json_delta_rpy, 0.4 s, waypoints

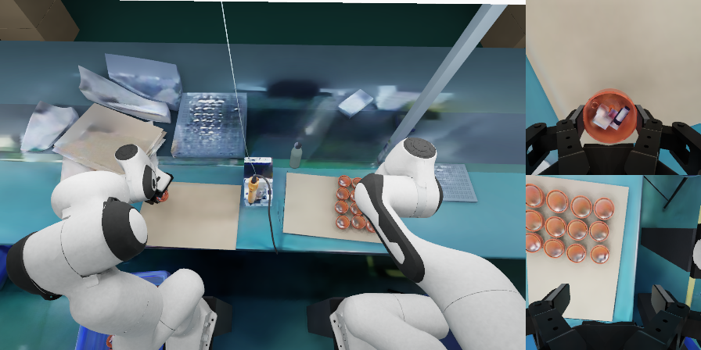R 325 -306 304, -2 2 -100, -100 0 2, 85. L 444 465 111, 1 2 -100, -93 38 0, 51. Camera -13 33 1141, 47 1 -88, 1 -100 0

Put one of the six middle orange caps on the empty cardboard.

{"left": {"position": {"x": 30.2, "y": -30.6, "z": -40.9}, "rotation": {"roll": -0.7, "pitch": 0.6, "yaw": -3.1}, "grip": 0.12}}
